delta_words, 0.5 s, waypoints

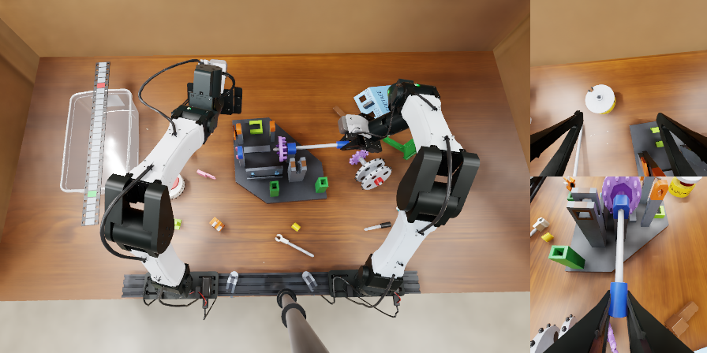R 222 790 349, -64 77 -6, -8 2 100, 20. L -134 734 484, 2 67 74, 100 4 -7, 98. Camera 894, -1 95 30, 100 1 0

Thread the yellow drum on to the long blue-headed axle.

R left 1 tipaway 0 close 5 L left 34 down 56 away 18 tipnear 1 ccw 14 tipright 2
